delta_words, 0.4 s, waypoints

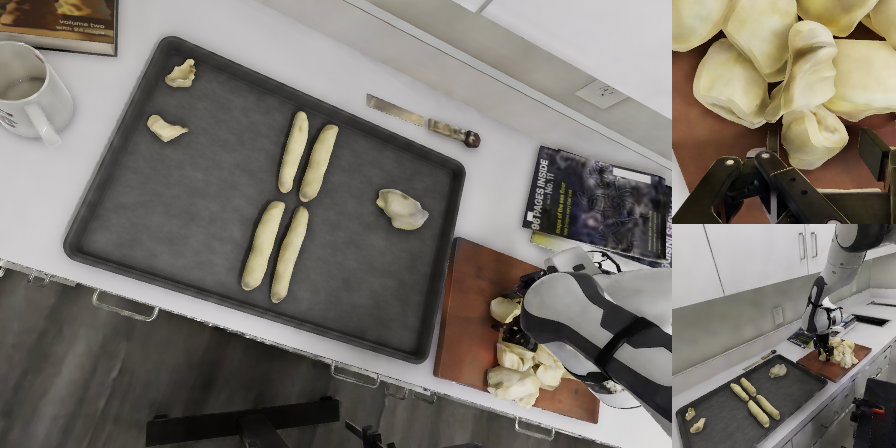R 556 688 12, 2 100 -2, -44 -1 -90, 63. Camera 724, 31 93 21, 95 -32 0

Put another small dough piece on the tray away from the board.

R left 1 away 2 tipaway 1 ccw 1 tipleft 1 close 41
